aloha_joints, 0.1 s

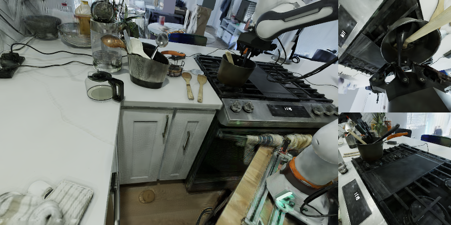R joints -24 -11 -6 -127 -27 132 63, 455 -343 186, 10 -44 -89, 98 20 0, 36. Camera 225 620 447, 43 -65 -63, -74 -65 16
[-0.425, -0.199, -0.109, -2.222, -0.480, 2.297, 1.100, 0.43]

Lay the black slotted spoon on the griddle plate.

[-0.438, -0.187, -0.098, -2.206, -0.495, 2.299, 1.112, 0.43]
